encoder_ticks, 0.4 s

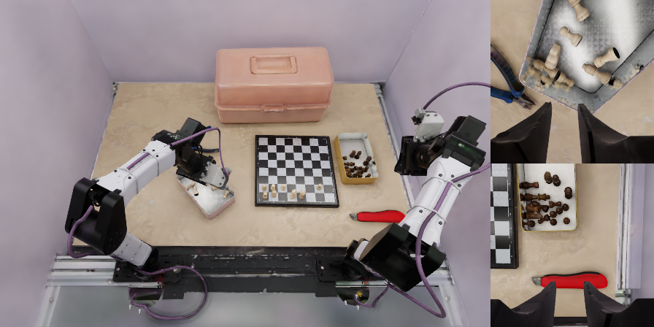R joints -38 70 74 -65 -21 -33, 235 -431 225, 57 0 -82, 0 -100 0, 28. L joints -27 87 64 -52 6 87, 291 176 102, 16 -21 -97, -89 39 -23, 27. Camera -162 13 956, 49 0 -87, -1 -100 0
1612,2843,2892,1311,1810,1675,28,1744,3038,2774,1455,2115,3039,27

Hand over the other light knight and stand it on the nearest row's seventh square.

1612,2843,2892,1311,1810,1675,29,1767,3039,2720,1536,2180,3227,26
